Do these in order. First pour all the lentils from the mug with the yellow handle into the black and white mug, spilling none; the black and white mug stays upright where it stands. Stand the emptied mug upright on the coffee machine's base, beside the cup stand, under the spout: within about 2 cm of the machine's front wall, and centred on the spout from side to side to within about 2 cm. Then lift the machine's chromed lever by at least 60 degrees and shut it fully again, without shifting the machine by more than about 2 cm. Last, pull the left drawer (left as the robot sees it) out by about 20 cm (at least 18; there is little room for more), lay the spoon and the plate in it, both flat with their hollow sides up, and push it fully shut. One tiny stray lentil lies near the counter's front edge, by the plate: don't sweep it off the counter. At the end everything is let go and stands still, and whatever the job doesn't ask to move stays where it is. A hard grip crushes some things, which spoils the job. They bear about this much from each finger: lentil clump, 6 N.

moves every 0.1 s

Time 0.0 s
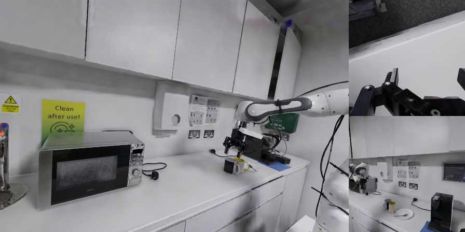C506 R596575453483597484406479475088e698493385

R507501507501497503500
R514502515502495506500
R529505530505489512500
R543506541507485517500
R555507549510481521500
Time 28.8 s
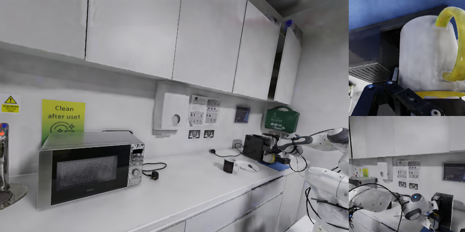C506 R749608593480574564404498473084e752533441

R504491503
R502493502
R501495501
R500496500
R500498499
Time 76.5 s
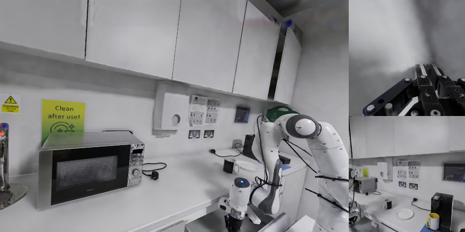C506 R597676420504599510521509403012e646513417

R497502493
R499502494
R500502496
R501501498
hold
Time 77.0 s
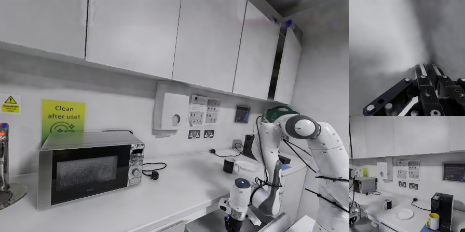C506 R596677419502600509521508403012e645513416

hold
hold
R501500500500500499518
R501500500500500499518
R501500500500500499518
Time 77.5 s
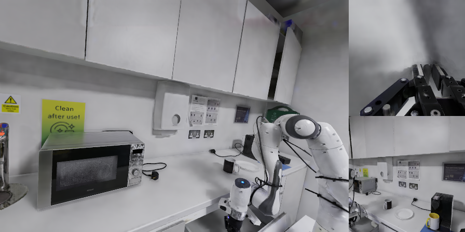C506 R596676419502600509521508403025e645513416

R502500500500500499509
R502490500
R502480500
R502463502503500500500
R503448506506500501500
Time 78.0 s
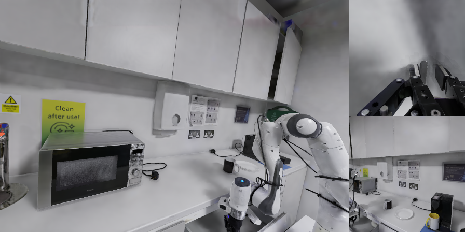C506 R595673418502600509520508402030e648511416

R508428513512501501500
R513413518515502501500
R522406528518503499500
R530405537519504498500
R540414548518506497490
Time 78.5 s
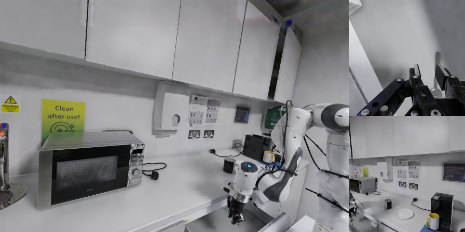C506 R596650424503597524516523404030e667498405

R546423555517507495490
R552437562515509494493
R554448565514510492500
R555458568513510492500
R554464570513509492500
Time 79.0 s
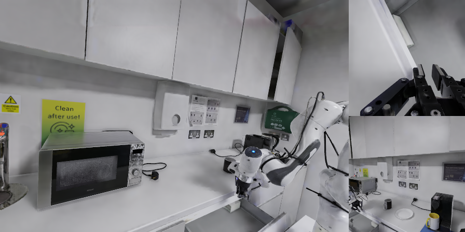C506 R614627449515589543505543410020e689492395

R554469572514509493500
R554471572514509494500
R554473571515510496500
R554475570516510497500
R554478570517510499500
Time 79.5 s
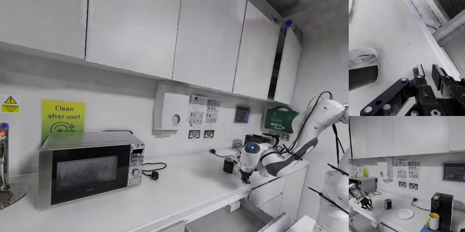C506 R633619477527579556498558419020e694492394

R554480569517510500500
R554483569518509502500
R552486568517509504500
R550492567517508506500
R548496567516507507500
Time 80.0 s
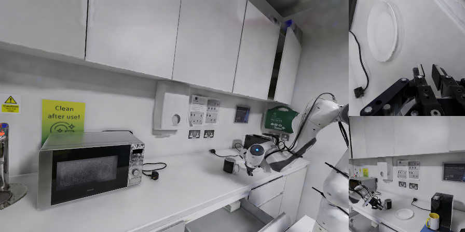C506 R654613503533564569487576436020e694492397

R540499561514506507500
R533501556512505506500
R521502542508503505500
R511503531505502504500
R503502519503500503500
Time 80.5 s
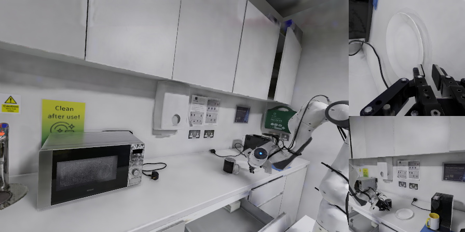C506 R666613519533557575480582447020e692492404

R499501512
R498500508
R499499507
R499498507
R499498507
